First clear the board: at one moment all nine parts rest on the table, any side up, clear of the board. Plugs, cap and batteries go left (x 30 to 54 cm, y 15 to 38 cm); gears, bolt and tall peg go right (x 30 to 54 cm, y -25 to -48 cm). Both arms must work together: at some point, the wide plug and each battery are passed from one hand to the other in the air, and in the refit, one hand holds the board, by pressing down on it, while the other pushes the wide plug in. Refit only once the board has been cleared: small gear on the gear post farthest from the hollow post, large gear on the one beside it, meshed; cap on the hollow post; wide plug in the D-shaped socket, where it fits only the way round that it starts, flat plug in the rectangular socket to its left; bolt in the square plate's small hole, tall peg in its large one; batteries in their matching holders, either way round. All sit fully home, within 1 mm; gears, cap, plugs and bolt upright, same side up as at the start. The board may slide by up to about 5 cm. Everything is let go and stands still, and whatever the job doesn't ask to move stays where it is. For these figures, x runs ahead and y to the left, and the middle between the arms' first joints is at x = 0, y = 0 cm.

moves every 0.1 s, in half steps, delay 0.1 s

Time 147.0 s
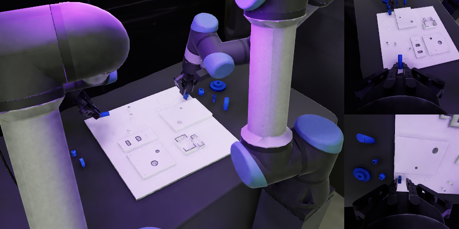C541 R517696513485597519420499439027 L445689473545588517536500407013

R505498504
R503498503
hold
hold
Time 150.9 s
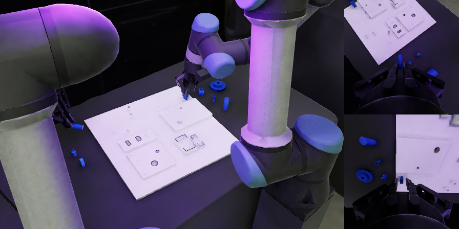C541 R518696513485597520419500441027 L425687456535594496485502401013

L412516393489580501490
L416512392490580497490
L420508393488578493490
L424506394488576490490
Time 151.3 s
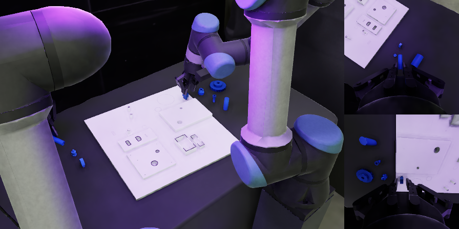C541 R518696513485597520419500441027 L414689443530594482453498412013

L429502397487572487490
L437500404489566485490
L443498412490560484490
L451496421490552484490
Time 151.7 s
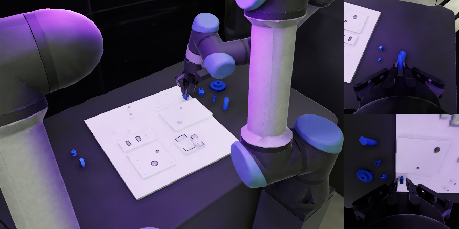C541 R518696513485597520419500441027 L406688431527591469430497429013

L458496432491546485490
L468496445493536486490
L476498460495526491490
L485502474495516493490
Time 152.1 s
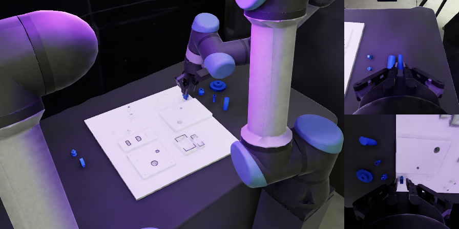C541 R518696513485597520419500441027 L401687424526589462418500443013

L491504485497510495490
L495504491497504497490
L497504495
L498504496
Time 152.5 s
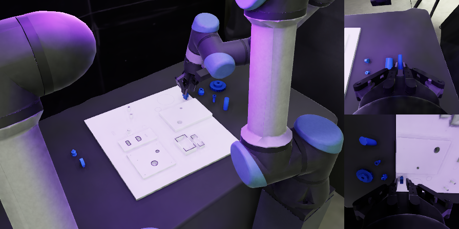C541 R518696513485597520419500441027 L400687422526588460416500446013

L500504497
L501504498
hold
hold
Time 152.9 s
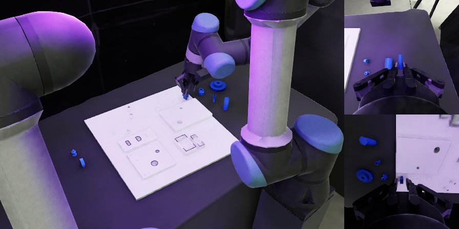C541 R518696513485597520419500441027 L400687422526588459416500446013

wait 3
L499534502
L500600500
L501632498
L503618497
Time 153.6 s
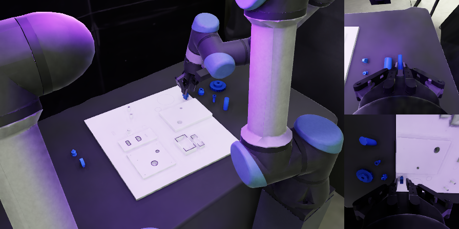C541 R518696513485597520419500441027 L400694422526588460416500446013

L503584497
L503548497
L503524497
L501512498
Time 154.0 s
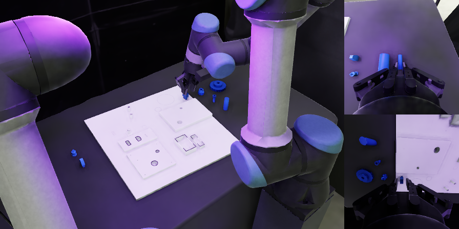C541 R518696513485597520419500441027 L400703422526588460416500446013

L501506498
L501504498
hold
hold
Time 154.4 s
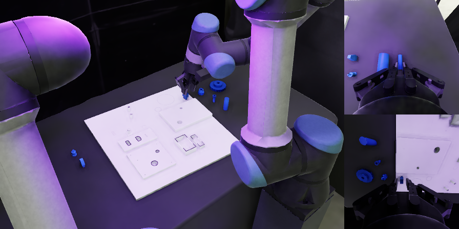C541 R518696513485597520419500441027 L400704422526588459416500446013

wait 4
L500502500
hold
L500504500
hold
hold
L500502500500500500514
L500502500500500500513
L500500500500500500513
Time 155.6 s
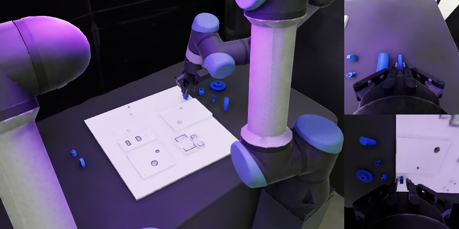C541 R518696513485597520419500441027 L400705422526588459416500446013

L500500500500500500513
L500500500500500500511
hold
hold
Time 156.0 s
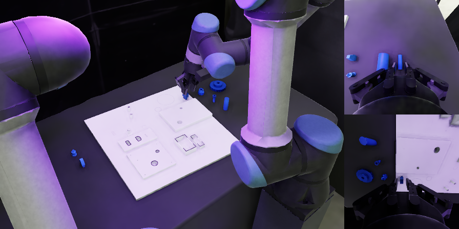C541 R518696513485597520419500441027 L400705421526587459416500446026

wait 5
L500492500
L500482500
L500474500
L499466502
L497460503
L499458504
L498456506
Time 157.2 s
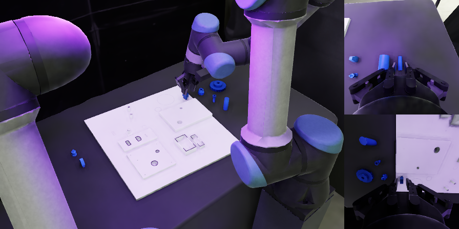C541 R518696513485597520419500441027 L401702421527587459416500446026

L498454506
L498454506
L498454506
L498454506
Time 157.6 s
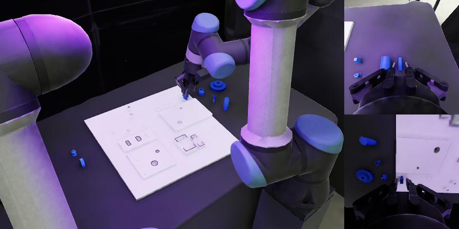C541 R518696513485597520419500441027 L401698421527587459416500446026

L498454506
L498462506
L498470506
L496478505
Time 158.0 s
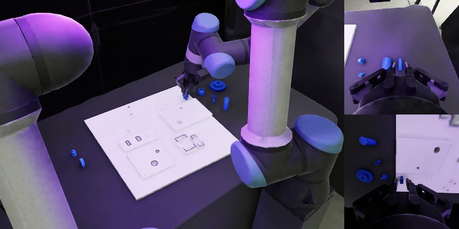C541 R518696513485597520419500441027 L401694421527587459416500446026

L496484505
L497488503
L497494503
hold
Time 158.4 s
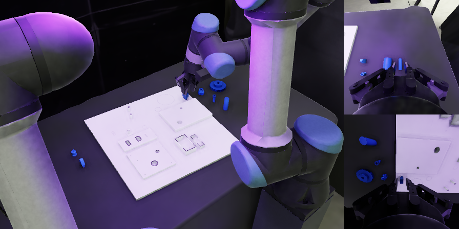C541 R518696513485597520419500441027 L400692421526587459416500446026

hold
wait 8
R500510500
R500528500
R501538498
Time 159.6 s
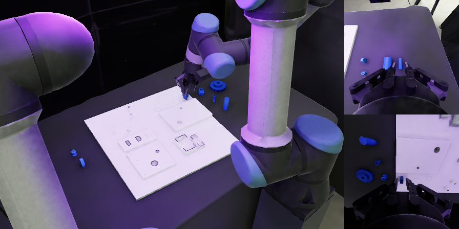C541 R518696513485597520419500441027 L400692422526588460416500446026

R501534498
R503526497
R503516497
R503510497
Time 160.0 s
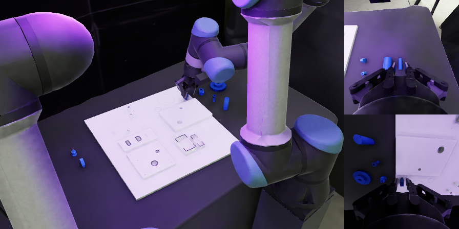C541 R518700513485597520419500441027 L400692422526588459416500446026

R501506498
R501504498
hold
hold
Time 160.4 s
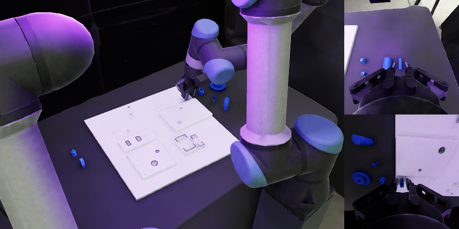C541 R518700513485597520419500441027 L400692422526588459416500446026

hold
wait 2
R500500500500500500473
R500500500500500500473
R500500500500500500473
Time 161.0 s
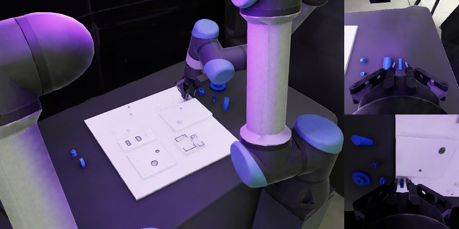C541 R518701513485597520419500441027 L400692422526587459416500446026

hold
R500500500500500500485
R500500500500500500489
R500500500500500500489
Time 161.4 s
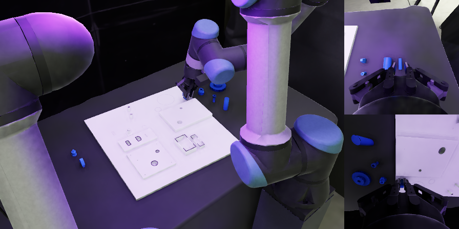C541 R518701513485597520419500441011 L400692422526587459416500446026

R500500500500500500489
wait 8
R500494500
R500488500
R500488500
R500488500
R499490502
R499492502
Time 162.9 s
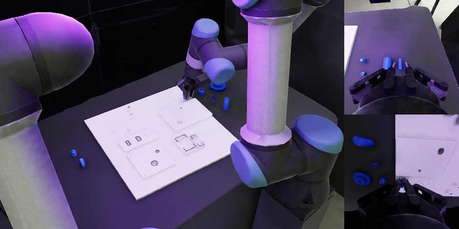C541 R518700513486597520419500441011 L400692422526587459416500446026

R499494504
R499494504
R499494504
R497496503
hold
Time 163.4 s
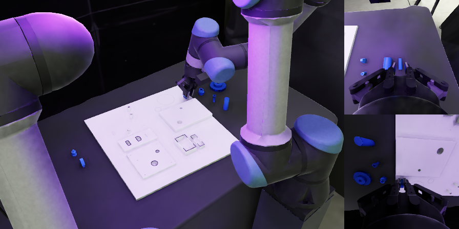C541 R518699513486597520419500441011 L400692422526587459416500446026

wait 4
R491500498500496500490
R465496492498482499490
R426490483498460499490
R378482469497434497490
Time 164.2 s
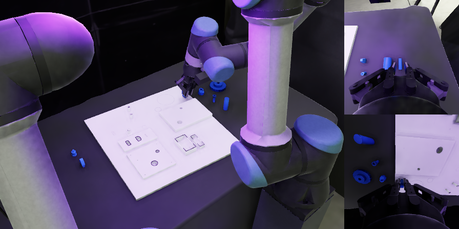C541 R516698513485597520422500438011 L400692422526587459416500446026

R332476449497410497490
R294468426497388497490
R267460399497374497490
R315468413498400499490
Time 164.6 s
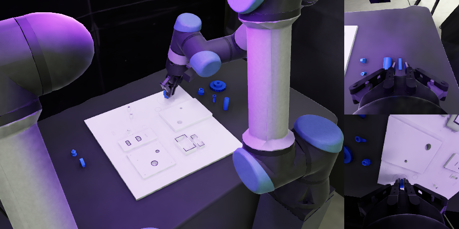C541 R495695507480597512451500413011 L400692422526587459416500446026

R311464393500394500490
R315462376500394500490
R312458358499388502490
R321456350500392503490
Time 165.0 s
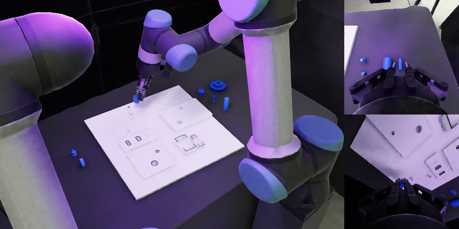C541 R472690494477597502494500400011 L400692422526587459416500446026

R344462359499404504490
R384470386500426503490
R424482422499452502490
R457492454499472502490
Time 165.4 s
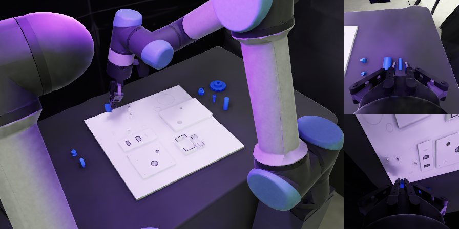C541 R454685478476597493531501405011 L400692422526587459416500446026

R479498475500486500490
R492502488498492499490
R497502495
R498504496
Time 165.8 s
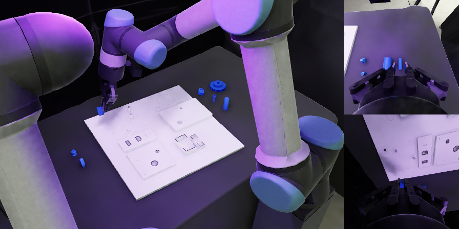C541 R451684475477597491537501407011 L400692422526588459416500446026

R498504499
hold
hold
hold
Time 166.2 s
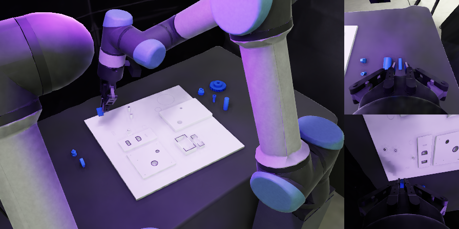C541 R451685475477597491537500407011 L400692422526588459416500446026

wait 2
L503500503
L507502511502492501500
L515504523505484504500
L525508539506472505500
L536512553508460509500
L548514568508448509500
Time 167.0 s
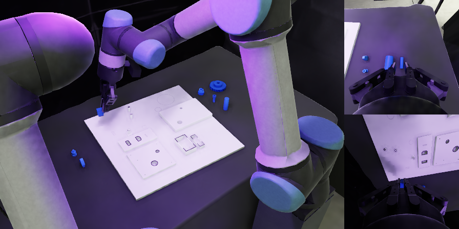C541 R451685475477597491537500407011 L402692425528589463420500440026

L558514581509438508500
L566512593511428506500
L574510602510422503500
L582506609510416500500
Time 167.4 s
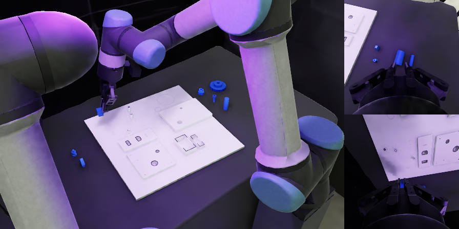C541 R451685475477597491537500407011 L408694435532591475439500421026

L586502612508412496500
L591496613508412491500
L593490613504412485500
L594482609502414481500
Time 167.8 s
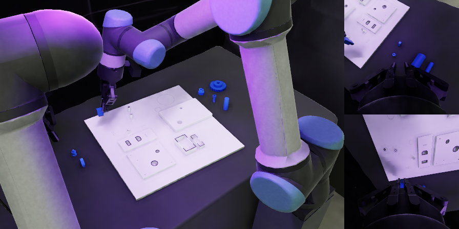C541 R451685475477597491537500407011 L418694449540591492472504404026

L594478603501418477500
L592472596499422473500
L588470588497428472500
L581468577497436472500
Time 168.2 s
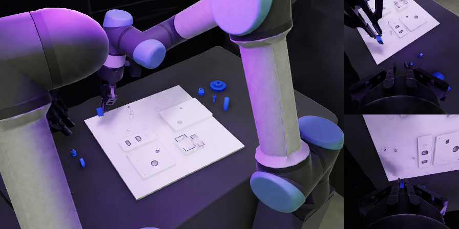C541 R451685475477597491537500407011 L429691461548587508506506400026

L575470567496446473500
L565472553495454475500
L554476542495464478500
L538482529496474483500
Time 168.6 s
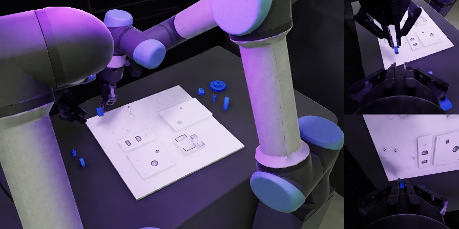C541 R451685475477597491537500407011 L437687469554582518529503404026

L527490517496484489500
L516496508498492493500
L510498503
L507500501
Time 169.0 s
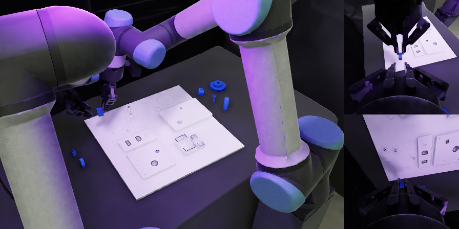C541 R451685475477597491537500407011 L440686472556580521535500406026

L506502499
L504502498
L504502498
hold
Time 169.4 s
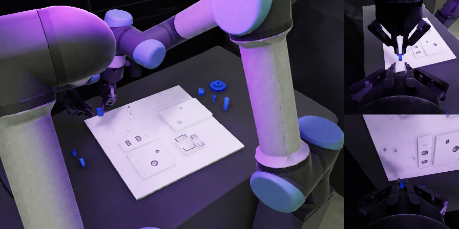C541 R451685475477597491537500407011 L440686472557580521535500406026

hold
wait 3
L506502505
L521508509
L530510511501500498500
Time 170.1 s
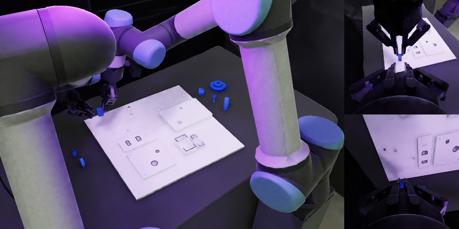C541 R451685475477597491537500407011 L441686472557580521535500406026

L525510510
L521508507
L512506505
L506506502
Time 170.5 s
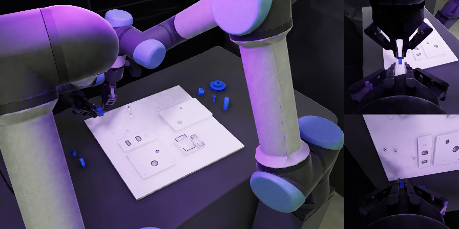C541 R451685475477597491537500407011 L444687473557579522535500406026

L503506500
L501506498
L501506498
L500506500
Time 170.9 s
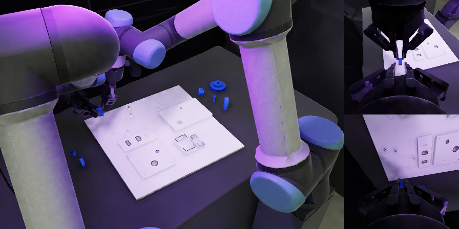C541 R451685475477597491537500407011 L444687473557579522535500406026

hold
hold
hold
hold
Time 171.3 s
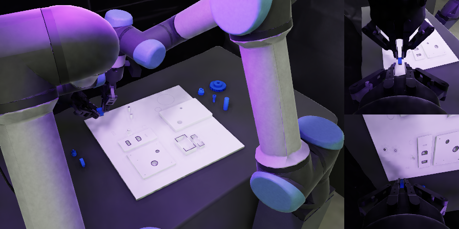C541 R451685475477597491537500407011 L444688473558579521535500406026

hold
hold
L500496500502500501473
L500496500502500501473
L500496500500500500473
